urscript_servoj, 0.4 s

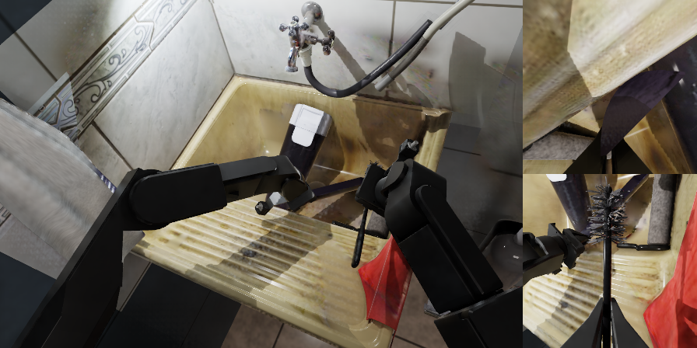R joints -84 32 75 -79 -113 -44 65, 573 -116 337, 19 48 -86, 1 -87 -49, 7. L joints -87 -178 35 46 -51 7 45, 620 65 152, 17 -9 -98, 62 78 4, 3. Camera 211 -217 986, 44 41 -80, 43 -88 -21
servoj([-1.4733, 0.5522, 1.3111, -1.3713, -1.9795, -0.7687, 1.1272]) # right
rq_move(237) # right
servoj([-1.5197, -3.1153, 0.6092, 0.8027, -0.8953, 0.1268, 0.7803]) # left
rq_move(247) # left

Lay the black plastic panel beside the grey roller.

rq_move(255) # right
servoj([-1.5515, -3.1241, 0.6281, 0.7654, -0.9099, 0.1271, 0.7778]) # left
rq_move(255) # left
